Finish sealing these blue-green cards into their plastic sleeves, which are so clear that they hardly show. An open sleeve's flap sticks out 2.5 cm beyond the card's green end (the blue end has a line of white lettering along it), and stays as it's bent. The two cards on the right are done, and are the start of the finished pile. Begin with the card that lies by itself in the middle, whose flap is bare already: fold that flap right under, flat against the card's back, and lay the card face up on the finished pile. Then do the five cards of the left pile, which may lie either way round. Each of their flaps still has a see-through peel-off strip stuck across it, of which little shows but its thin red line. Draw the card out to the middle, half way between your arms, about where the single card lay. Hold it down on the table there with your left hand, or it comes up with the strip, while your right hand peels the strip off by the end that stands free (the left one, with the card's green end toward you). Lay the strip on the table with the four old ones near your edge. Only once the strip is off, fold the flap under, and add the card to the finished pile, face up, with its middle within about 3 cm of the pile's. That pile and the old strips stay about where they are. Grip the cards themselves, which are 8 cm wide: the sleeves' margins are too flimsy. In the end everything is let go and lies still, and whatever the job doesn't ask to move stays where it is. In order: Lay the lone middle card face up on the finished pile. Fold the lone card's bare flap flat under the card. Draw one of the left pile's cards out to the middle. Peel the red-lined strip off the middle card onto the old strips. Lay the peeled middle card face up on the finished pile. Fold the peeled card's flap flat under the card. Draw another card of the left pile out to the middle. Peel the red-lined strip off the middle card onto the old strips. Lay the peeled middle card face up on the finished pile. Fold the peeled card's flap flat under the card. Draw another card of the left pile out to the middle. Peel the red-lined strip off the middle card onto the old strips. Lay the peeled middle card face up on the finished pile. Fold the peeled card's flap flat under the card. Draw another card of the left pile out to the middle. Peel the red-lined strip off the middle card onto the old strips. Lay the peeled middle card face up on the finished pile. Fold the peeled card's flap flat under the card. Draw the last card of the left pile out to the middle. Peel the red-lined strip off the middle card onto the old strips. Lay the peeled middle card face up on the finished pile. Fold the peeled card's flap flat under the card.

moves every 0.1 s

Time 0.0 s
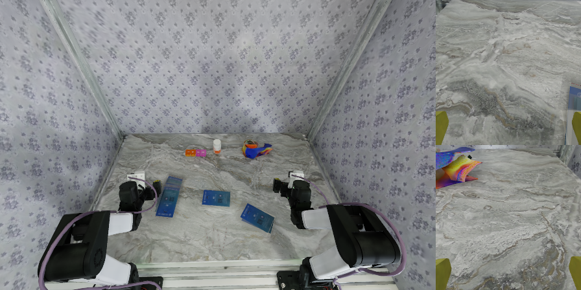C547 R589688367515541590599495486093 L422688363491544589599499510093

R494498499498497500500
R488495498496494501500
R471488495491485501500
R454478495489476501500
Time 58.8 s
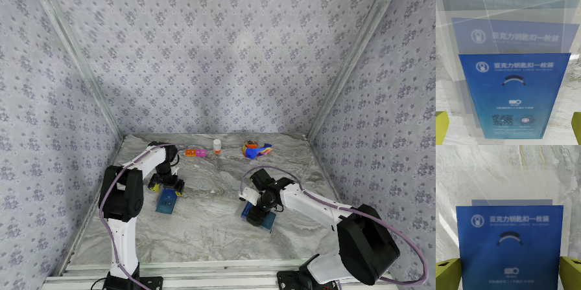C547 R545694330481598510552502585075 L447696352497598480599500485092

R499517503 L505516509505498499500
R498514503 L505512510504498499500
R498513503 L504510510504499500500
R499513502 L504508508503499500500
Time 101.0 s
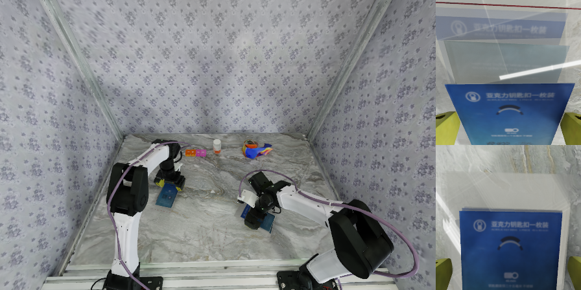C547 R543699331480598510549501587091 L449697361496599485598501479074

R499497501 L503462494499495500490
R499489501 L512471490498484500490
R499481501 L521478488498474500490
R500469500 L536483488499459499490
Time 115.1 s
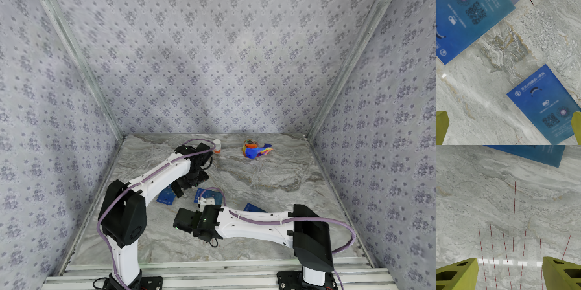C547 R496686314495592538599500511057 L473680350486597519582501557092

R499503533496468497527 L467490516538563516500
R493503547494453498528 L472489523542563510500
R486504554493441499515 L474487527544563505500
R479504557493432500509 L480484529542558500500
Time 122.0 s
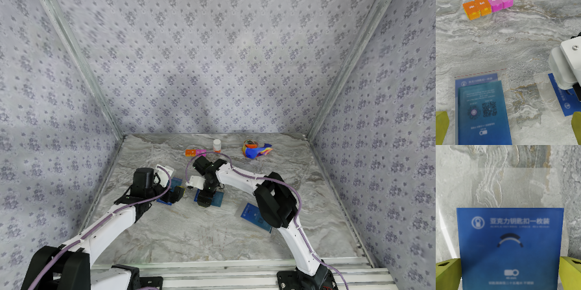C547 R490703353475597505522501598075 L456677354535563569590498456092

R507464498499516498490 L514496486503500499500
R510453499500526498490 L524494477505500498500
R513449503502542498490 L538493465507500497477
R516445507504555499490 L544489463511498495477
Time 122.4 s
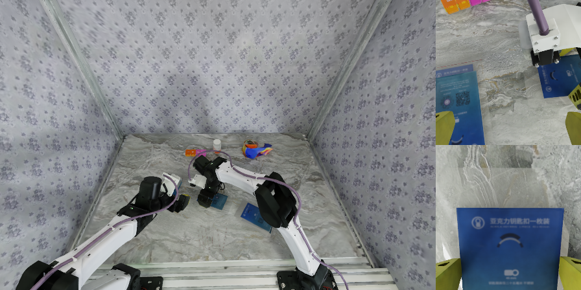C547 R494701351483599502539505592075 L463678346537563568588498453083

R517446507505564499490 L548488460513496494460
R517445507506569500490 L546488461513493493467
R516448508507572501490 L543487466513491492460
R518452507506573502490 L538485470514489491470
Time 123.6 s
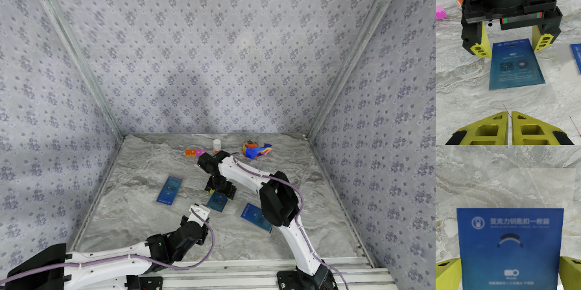C547 R510696350507600501592494460075 L493680322540548578588503453000

R503467507508507503490 L508482509504498495500
R502468508508505504490 L507484509504498495500
R502468508508504504490 L507484509504498495500
R502469507507503504490 L507484508504498495500
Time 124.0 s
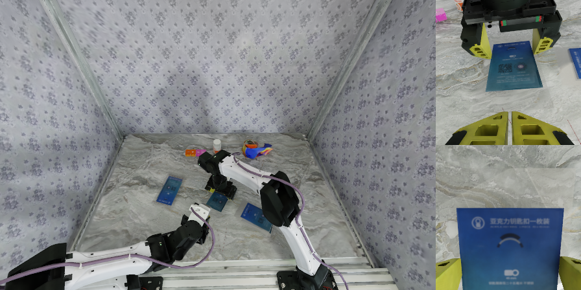C547 R510695351507600502590495457075 L493679322540547578589502454000

R501472506507502503490 L506486507503498496500
R500479505505501502490 L503490505502499498500
R499490503503500501490 L501496503
hold
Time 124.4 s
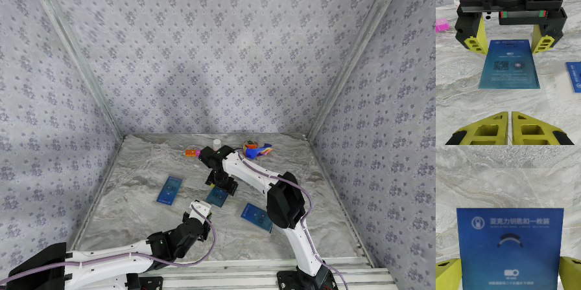C547 R510687353504600508589500455075 L495675324541544580589500455000

R500503499
R500503499
R500503499
R500503499
R500503499
R500503499
R500503499
R500503499
R500503499
R500503499 L501501503
R500503499 L503501506
R500502499 L507500514
L512499519
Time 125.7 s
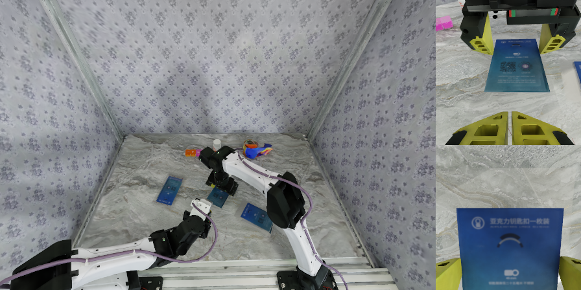C547 R510687352505600508589499455075 L494676326538545581590502457000

L513502516501502498500
L513506509501504497500
L511515502501504497500
L508523500501504497500
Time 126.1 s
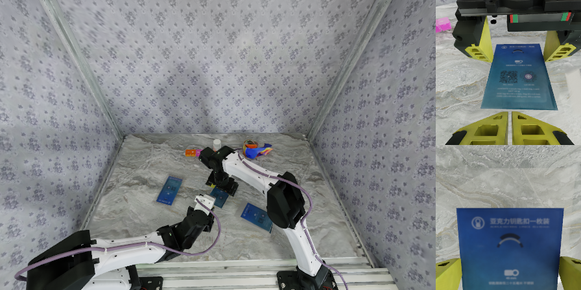C547 R511687352505600508589499455075 L497679332537544582591502458000

L504529498500504498500
L501531495500504499500
L503520498500503498500
L505512500501503497500
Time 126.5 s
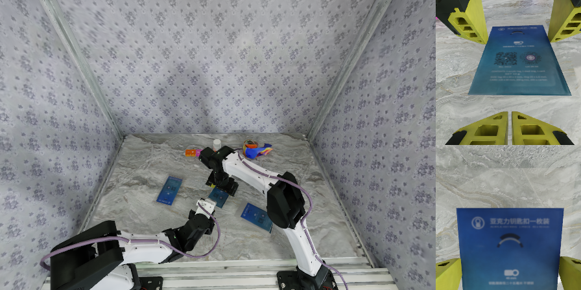C547 R511688352505600508589499455075 L498687332537545581591502458000

L508505507501503497500
L510504512500503498500
L510502512500504498500
L512498510500504497500
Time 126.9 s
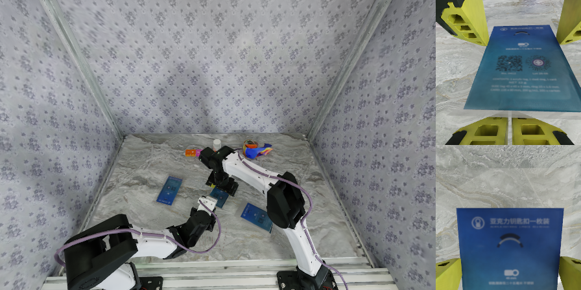C547 R511688352505600508589499455075 L498689336536545582591502459000

L511496504500505497500
L510496501501504497500
L509495500501504497500
L508495500501504497500
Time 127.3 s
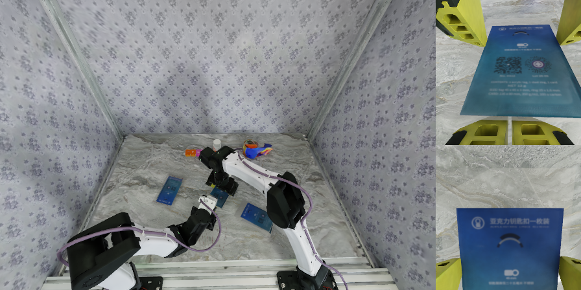C547 R511688352505600508589499455075 L499690337536546581591502458000

L508495500501504497500
L508494500501504497500
L508494500501503497500
L507494500501502498500
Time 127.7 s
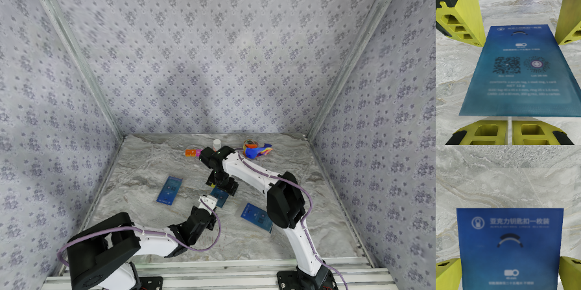C547 R511688353505600508589499455075 L499690337537546581590502457000

L506495500501502498500
L505495500
L504495501
L503495501
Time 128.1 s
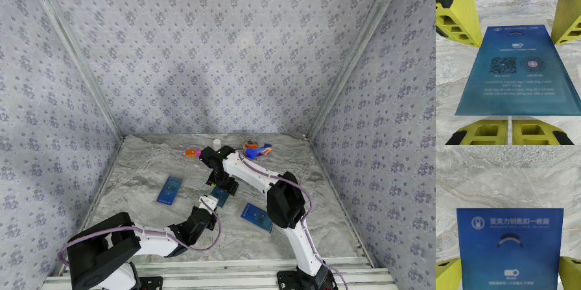C547 R511688353505600508589499455075 L500690337539545580590501456000

L502496501
L502496501
L501496501
L501496502
L501496502
L501496501
L501497501
L501497501
L501497501
L501497501
L501497501
L501497501
L501497501
L501497501
L501498501
L501498500
L501498500
L501498501
L500498501
L501498501
L501498500
L501498500
hold
R500500502 L498498497
R501500504 L497498493
R504496509 L492499487
R506492513 L487499481
R512489510500493500490 L474499485497498501514
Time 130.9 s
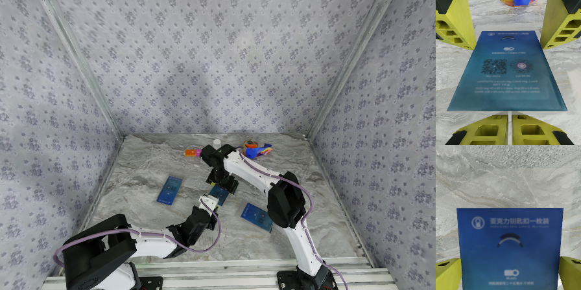C547 R510685354503599510590502456075 L501685336542541581589498454001

R517490503500486498490 L460508491493496505509
R530495490500472496490 L438519501486494510528
R538493481502460497490 L419535505478493517520
R543487478506447500490 L406552502470494523540
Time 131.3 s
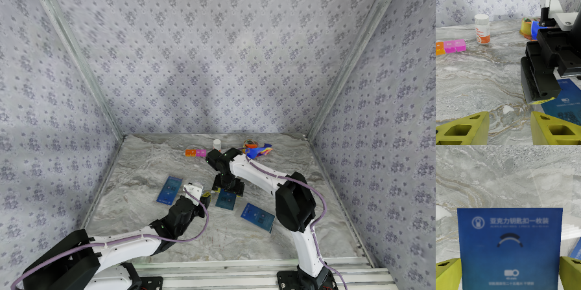C547 R519687347505600506598496480075 L487671344537534587593492463035

R542483480509439504490 L404563496464497525534
R541486481510433506490 L410567492460499523540
R539490481510429506490 L417562489458501519526
R535494484509432506490 L433563483460503514522
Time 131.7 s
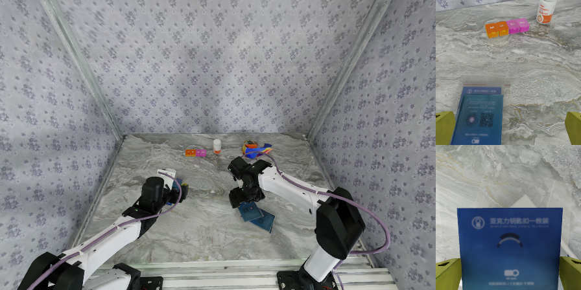C547 R535684336495599510592500539075 L456673355520551584597501477085

R531495485509434506490 L445567478461504511511
R522497490507446505490 L467577469463506508505
R516500492506456505490 L481577465467506505500
R506507499505470504490 L494566462473505502500
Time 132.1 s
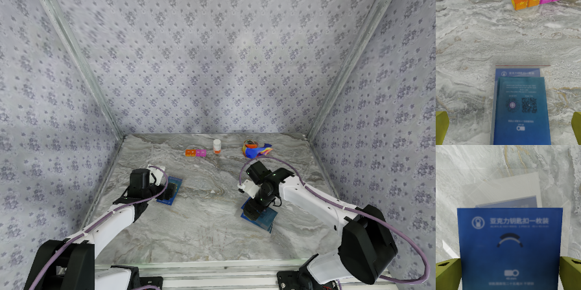C547 R544685330486599509563502578075 L444681358516564575597504475092

R502513502504481503490 L498556463476504501500
R499514505503489503490 L499550464478502500500
R498513507503494503490 L499548464479501500500
R498509508503497502490 L498548464479500500500
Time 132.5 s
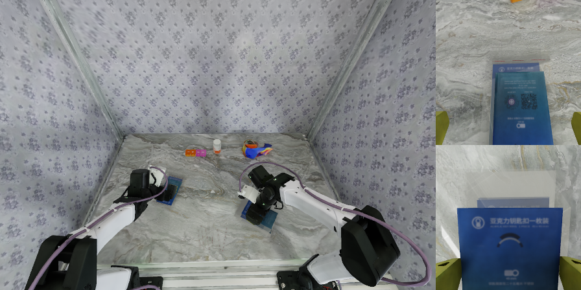C547 R544689329484598508553501585075 L444683358518566573596504473092

R499506508502498502490 L498546464479500500500
R500503508 L498547464479500500500
R500503506 L498546464479500500500
R501503505 L498544465480500500500
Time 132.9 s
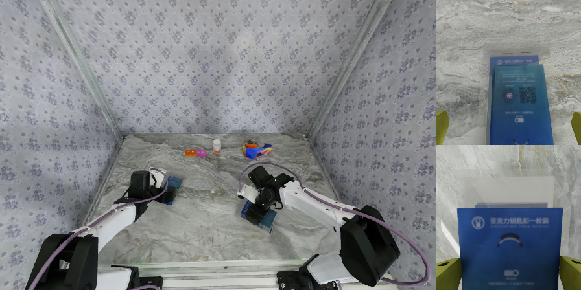C547 R543689330483598510552500585075 L444687356518569570596503472092

R502503504 L498536469482499500500
R502503504 L498525477486499500500
R502503503 L499515484490499500500
R501503502 L499511488493499500500
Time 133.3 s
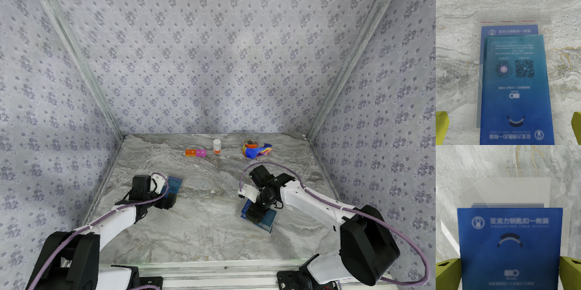C547 R544690331482598510552501585075 L444693351518575563596501472092

R500502501 L499508491495499500500
L500505494497500500500
L500502497
hold
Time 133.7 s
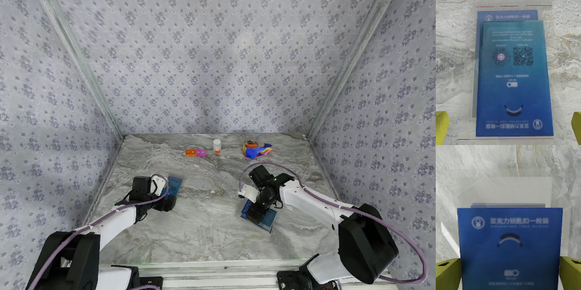C547 R544690331482598509552501586075 L443695349518578560596500472092

hold
hold
hold
L500498501
L500498501
L500498501
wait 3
R500502500 L501501501
R500505500 L501504501501499499500
R500511500 L503510502
R501517499 L504514504503498499500
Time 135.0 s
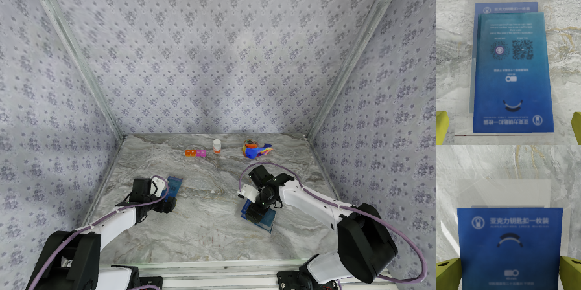C547 R543691331482598510552501586075 L443696347518578559596499472092

R502519497 L504514506504498499500
R502517497 L503511507504498499500
R500512499 L503504509505499500500
R500510499 L503501510505499500500
